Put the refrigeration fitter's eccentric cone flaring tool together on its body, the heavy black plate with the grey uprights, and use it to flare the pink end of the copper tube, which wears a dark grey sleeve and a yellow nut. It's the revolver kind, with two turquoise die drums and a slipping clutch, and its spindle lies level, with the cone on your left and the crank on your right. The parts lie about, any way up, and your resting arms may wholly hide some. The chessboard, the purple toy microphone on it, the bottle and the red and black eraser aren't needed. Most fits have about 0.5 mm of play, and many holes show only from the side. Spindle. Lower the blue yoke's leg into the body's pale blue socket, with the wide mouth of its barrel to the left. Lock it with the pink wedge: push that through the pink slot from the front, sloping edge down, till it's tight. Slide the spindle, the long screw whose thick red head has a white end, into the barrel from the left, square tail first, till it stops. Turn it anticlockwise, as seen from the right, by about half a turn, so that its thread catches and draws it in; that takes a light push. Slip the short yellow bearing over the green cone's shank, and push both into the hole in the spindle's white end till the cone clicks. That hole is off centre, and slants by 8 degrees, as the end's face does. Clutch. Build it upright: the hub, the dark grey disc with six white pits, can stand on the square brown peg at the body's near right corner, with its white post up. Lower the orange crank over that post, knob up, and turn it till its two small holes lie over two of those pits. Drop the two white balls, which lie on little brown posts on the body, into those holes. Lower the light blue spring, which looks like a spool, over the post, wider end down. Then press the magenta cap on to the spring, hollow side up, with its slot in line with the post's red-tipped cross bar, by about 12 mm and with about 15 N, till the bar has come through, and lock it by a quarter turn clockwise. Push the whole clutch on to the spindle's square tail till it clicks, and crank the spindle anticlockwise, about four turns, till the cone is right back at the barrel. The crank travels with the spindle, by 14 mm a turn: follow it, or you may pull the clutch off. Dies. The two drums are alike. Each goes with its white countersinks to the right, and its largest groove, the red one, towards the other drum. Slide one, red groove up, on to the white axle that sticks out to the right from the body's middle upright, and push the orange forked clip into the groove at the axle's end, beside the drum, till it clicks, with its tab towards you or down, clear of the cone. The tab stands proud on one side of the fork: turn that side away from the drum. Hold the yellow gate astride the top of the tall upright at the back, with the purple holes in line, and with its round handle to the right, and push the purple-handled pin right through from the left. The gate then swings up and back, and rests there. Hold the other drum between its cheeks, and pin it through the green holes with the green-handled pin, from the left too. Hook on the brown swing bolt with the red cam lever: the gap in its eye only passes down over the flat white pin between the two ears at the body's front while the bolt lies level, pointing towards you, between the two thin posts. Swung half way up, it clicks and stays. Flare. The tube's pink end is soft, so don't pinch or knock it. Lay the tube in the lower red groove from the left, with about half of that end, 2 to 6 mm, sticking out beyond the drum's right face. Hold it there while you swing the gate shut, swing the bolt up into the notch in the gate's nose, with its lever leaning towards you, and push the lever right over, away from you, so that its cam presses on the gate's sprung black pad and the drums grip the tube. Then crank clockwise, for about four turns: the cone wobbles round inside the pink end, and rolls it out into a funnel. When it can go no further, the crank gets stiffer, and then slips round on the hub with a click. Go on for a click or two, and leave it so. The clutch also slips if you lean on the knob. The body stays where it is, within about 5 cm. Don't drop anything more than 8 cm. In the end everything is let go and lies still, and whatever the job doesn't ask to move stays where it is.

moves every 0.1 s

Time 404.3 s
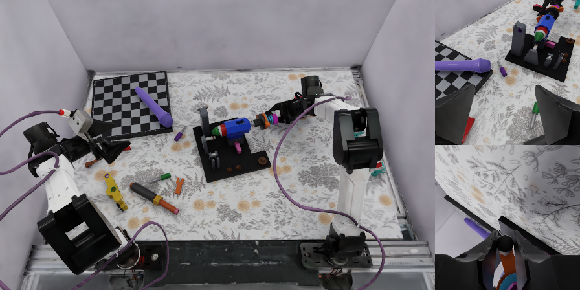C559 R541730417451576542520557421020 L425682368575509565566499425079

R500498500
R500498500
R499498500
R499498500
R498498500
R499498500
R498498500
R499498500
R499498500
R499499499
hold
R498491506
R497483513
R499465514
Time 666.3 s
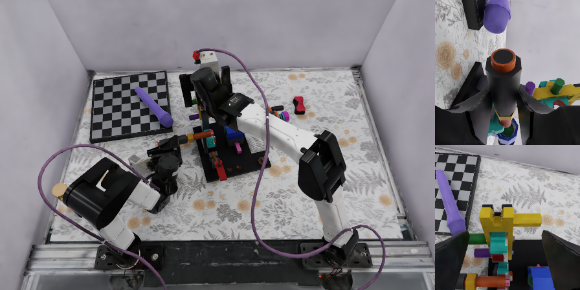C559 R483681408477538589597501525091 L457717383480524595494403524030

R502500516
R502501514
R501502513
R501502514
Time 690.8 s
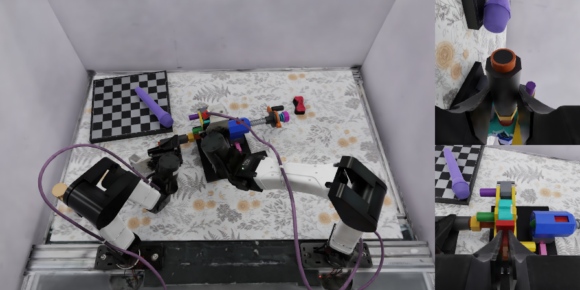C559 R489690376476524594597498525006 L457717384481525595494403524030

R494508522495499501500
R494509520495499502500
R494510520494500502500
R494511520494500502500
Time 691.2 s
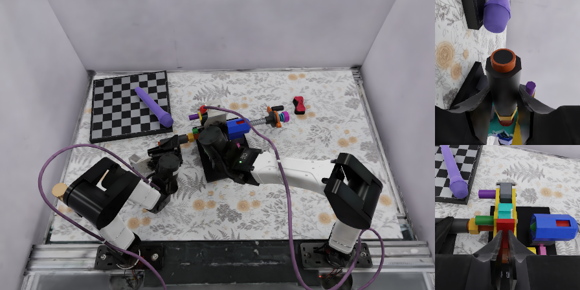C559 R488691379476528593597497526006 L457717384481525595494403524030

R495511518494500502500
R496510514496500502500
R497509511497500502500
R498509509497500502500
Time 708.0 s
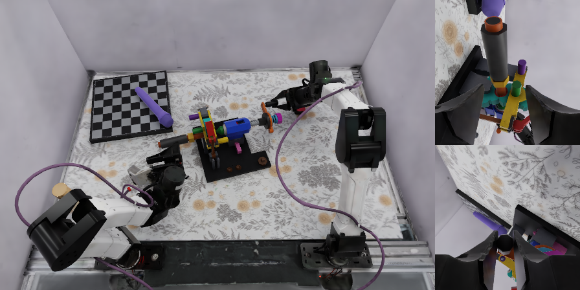C559 R545719421449575542520558421019 L460711370480525595495403524055

R503532496
R503521496
R503513496
R502510496
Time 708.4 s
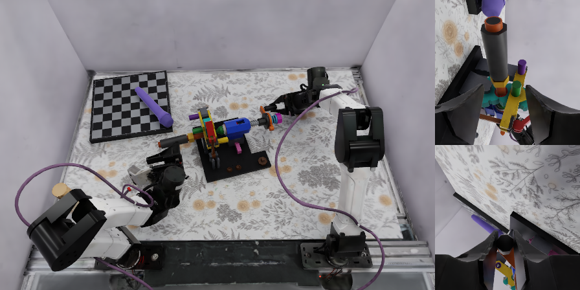C559 R544724421449575542519558421019 L460711370480525595495403524055

R502510497
R501510496
R501508497
R502506497
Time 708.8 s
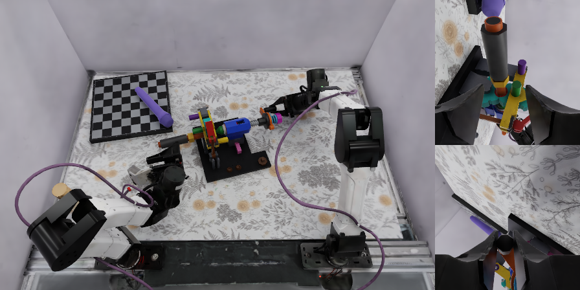C559 R544726420450575542520558421019 L460711370480525595495403524055

R502503498
R501502499
hold
hold
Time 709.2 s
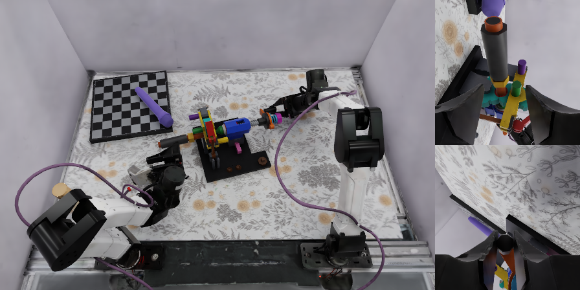C559 R544726420450576542521558421019 L460711370480525595495403524055

hold
hold
hold
R502508497
R504516494500501500490
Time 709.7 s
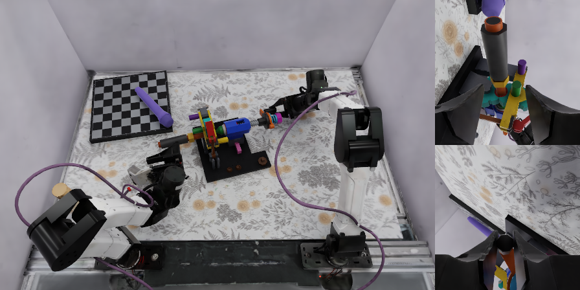C559 R544727420450576542521558421019 L460711370480525595495403524055

R506525482
R509527473
R511514466503502502490
R513501465505503499490
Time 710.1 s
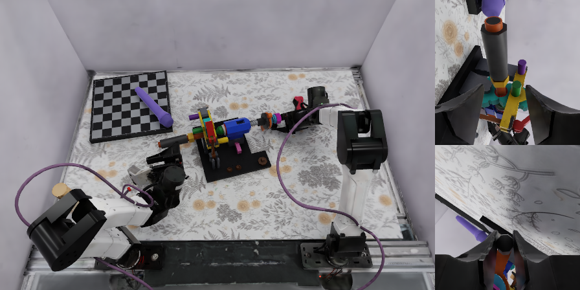C559 R545736410447576538521555419019 L460711370480525595495403524055

R515490462504503498490
R514482460503502498490
R512470463502501498490
R510462466
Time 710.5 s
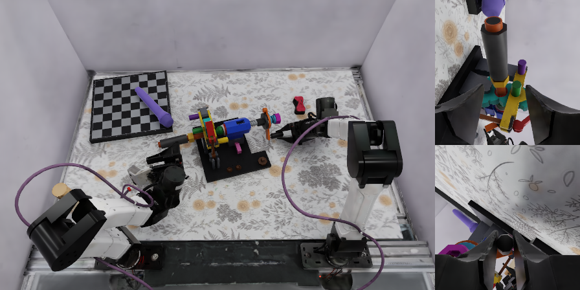C559 R549733398449575542520558421019 L460711370480525595495403524055

R506453476
R503447483
R498444496
R493440507
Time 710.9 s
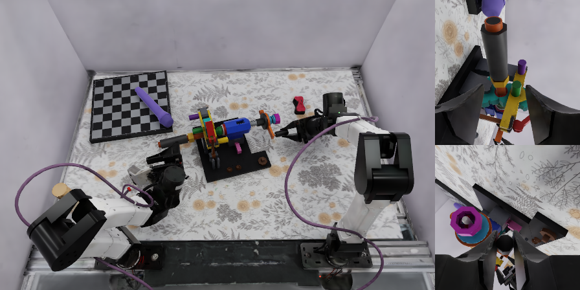C559 R551722392451576543521558422019 L460711370480525595495403524055

R489443521
R485445532
R483458544
R482474549499503502490
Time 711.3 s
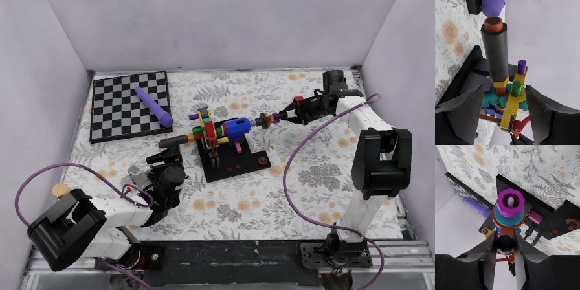C559 R548707402450576542524559423019 L460711370480525595495403524055

R482493549498504502490
R481504550498504502490
R483520545499504501490
R485531539499504501490
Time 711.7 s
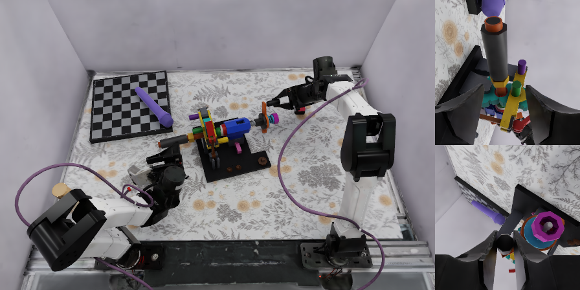C559 R543709416448575541522559422019 L460711370480525595495403524055

R490542527499505500490
R493549517499504499490
R499552502499504498490
R504555491499503498490
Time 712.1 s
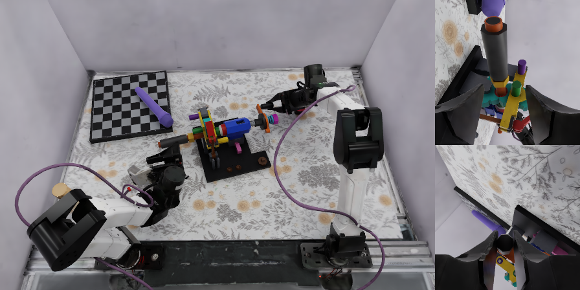C559 R541723420449574543521559422019 L460711370480525595495403524055

R507548476498503498490
R509538468
R507516481
R506496500507502499490
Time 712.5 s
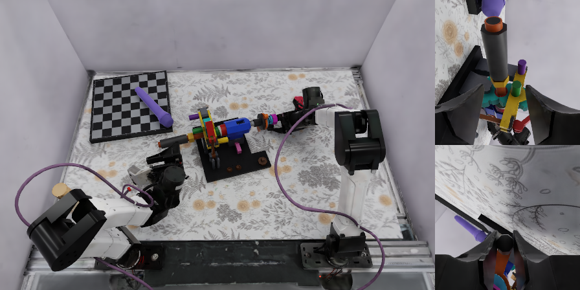C559 R542736409447576538521555419019 L460711370480525595495403524055

R505493508506503498490
R505494508504503498490
R505494507504503498490
R505494507503503498490
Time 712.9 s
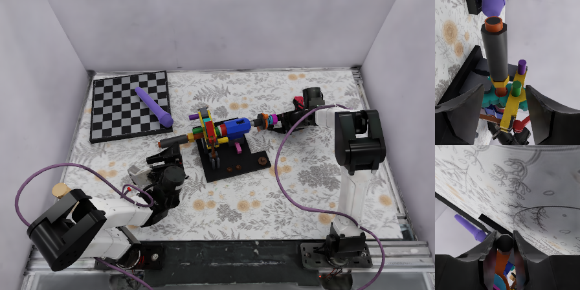C559 R542736409447576539521556420019 L460711370480525595495403524055

R505494507503503498490
R504494507503503498490
R504494507503503498490
R504495506502503499490
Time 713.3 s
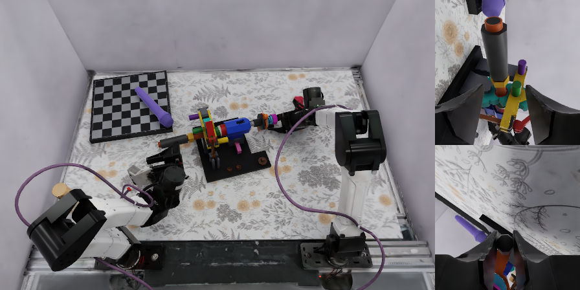C559 R542736409448576540522557420019 L460711370480525595495403524055

R503496506
R502496505
R502497505
R502497504
R501497504
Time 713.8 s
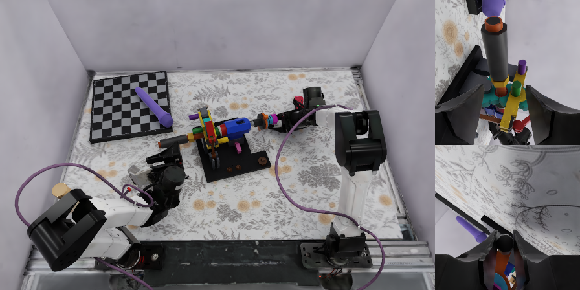C559 R543736410449576541521557421019 L460711370480525595495403524055

R501497503
R501498503
R501498502
R501497502
R501498502
R501498502
R501498502
R501498502
R501498502
R501498502
R500498501
R500498502
R504500485
